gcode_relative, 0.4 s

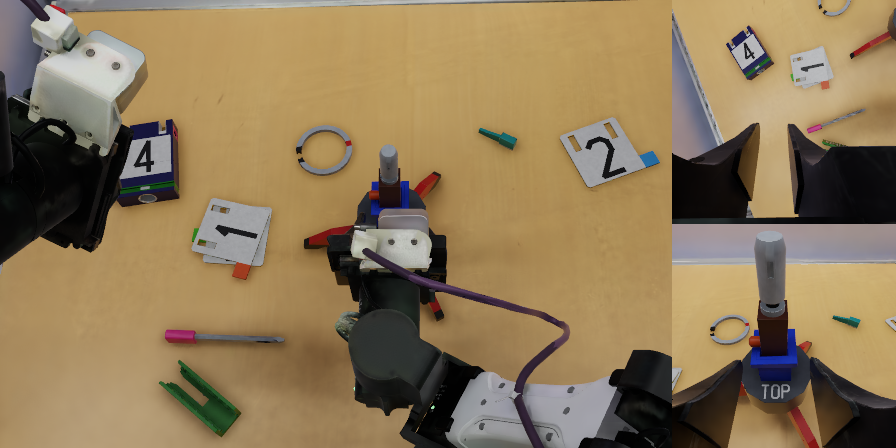R 346 33 141, 100 1 0, 1 -100 -1, 57. L 296 266 322, 75 -12 -65, -36 -90 -25, 25. Camera 2 -2 854, 43 12 -90, 6 -99 -10

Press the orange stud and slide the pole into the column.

T1 G91 G1 X14.4 Y4.5 Z0.6 A-0.1 B0.4 C1.0 S57.7
T2 G91 G1 X0.0 Y0.0 Z0.0 A0.0 B0.0 C0.0 S26.3
